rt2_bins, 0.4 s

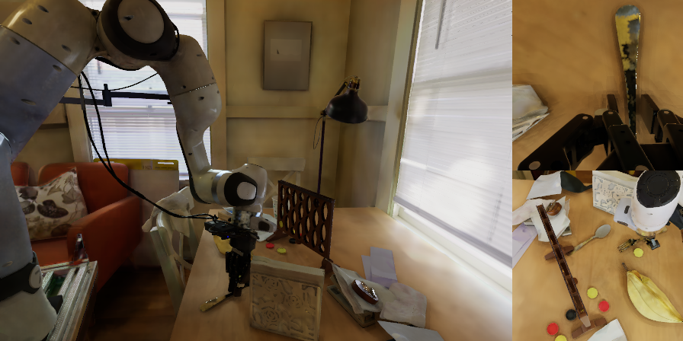R 450 59 18, -27 -26 -93, -18 96 -22, 28. Camera 264 -523 496, 38 90 -23, 92 -39 1

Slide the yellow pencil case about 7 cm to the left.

0 130 139 159 137 128 157 57
